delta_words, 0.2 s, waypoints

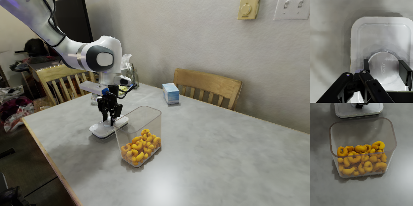R -226 400 611, -15 97 -21, -79 1 61, 49. Camera 451, -3 46 89, 100 6 0

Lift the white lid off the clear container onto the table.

R left 4 down 8 away 7 cw 2 close 10
